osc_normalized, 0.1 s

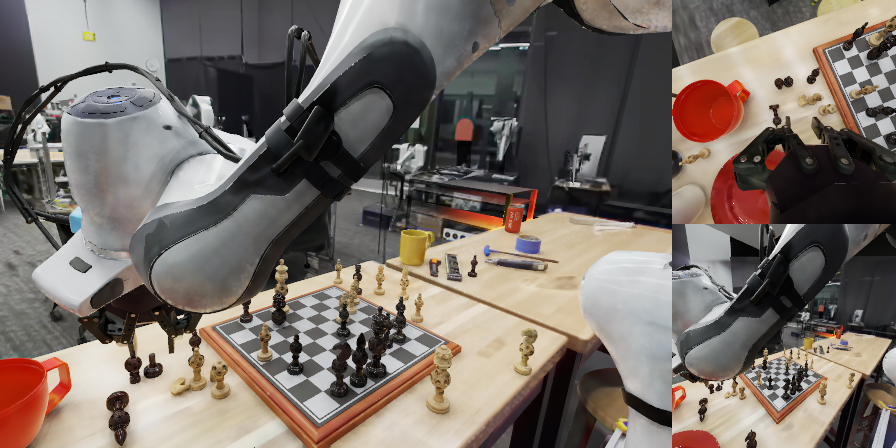R 512 354 124, 40 -13 -91, -36 -93 -2, 39. Camera 28 472 418, 72 -65 -25, -66 -75 5

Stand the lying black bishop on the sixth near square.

[-0.021, 0.048, -0.013, -0.011, -0.018, 0.051, 0.10]
